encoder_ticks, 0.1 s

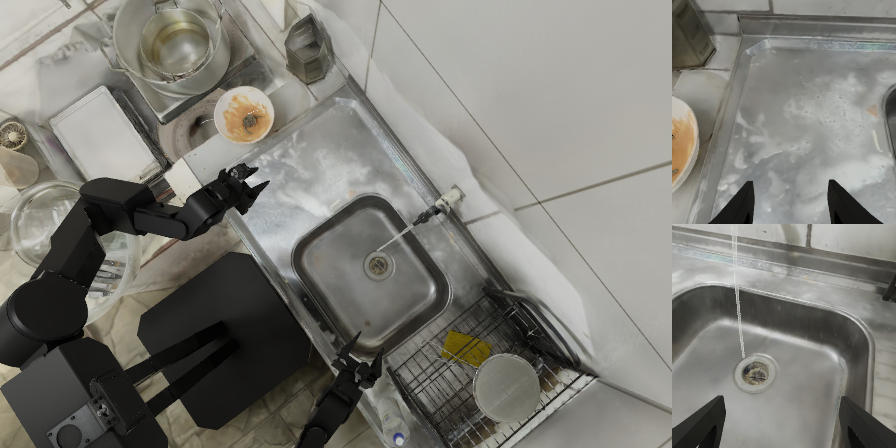R joints -4 38 18 -114 -36 -9 37, 441 -230 276, 86 31 -42, 33 -94 0, 64. L joints 23 -38 -37 119 21 50 -66, 461 256 318, 81 9 -57, 10 -99 -1, 40. Camera 489 -26 1287, 6 8 -99, 81 -58 0
2006,2482,2249,751,1633,1947,2465,64,2310,1619,1622,3397,2292,2620,1298,40

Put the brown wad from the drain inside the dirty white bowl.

2006,2482,2249,751,1633,1947,2465,65,2303,1618,1622,3404,2290,2620,1301,40
